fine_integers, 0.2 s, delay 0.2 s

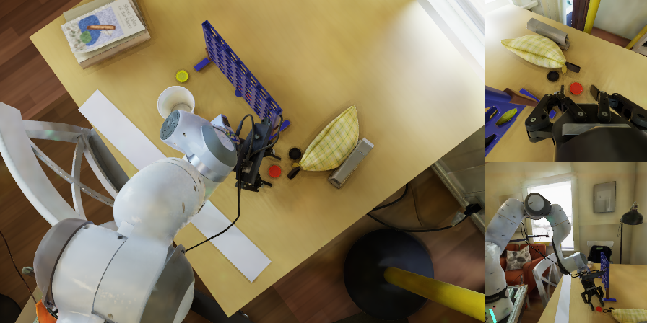R 542 -75 12, 14 -69 -71, -98 -19 0, 66. Camera 400 -70 1266, 10 6 -99, 49 -87 0
54167,-7541,1204,19561,-16110,8029,6615

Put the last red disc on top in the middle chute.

54230,-7655,1295,19509,-16076,8037,6573
